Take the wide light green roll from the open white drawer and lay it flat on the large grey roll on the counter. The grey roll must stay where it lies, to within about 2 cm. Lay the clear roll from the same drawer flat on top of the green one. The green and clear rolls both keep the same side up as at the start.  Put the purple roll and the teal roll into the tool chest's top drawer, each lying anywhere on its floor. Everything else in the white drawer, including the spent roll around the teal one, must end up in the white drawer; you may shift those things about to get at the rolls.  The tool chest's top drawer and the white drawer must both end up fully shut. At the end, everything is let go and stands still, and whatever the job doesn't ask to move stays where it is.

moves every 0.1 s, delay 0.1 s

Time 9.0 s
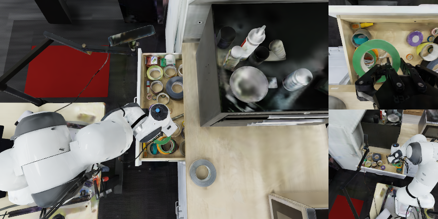C577 R497766284500600499500501600026e433615244

R521482480
R521482478
R521484479
R522485479
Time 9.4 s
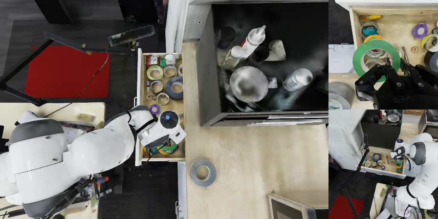C577 R506759275500600499500501600026e431613239

R523486478
R524487477
R523489478
R524492478
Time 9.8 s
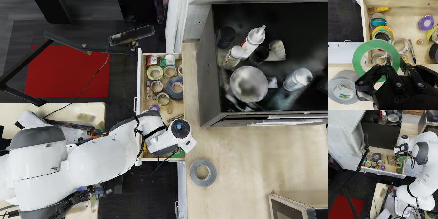C577 R516754265500600499500501600026e432614236

R524493477
R525494476
R526494476
R526496477
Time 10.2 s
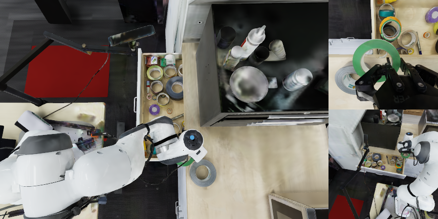C577 R527751255500600499500501600026e435617232

R526498477
R525499476
R526500476
R526500476
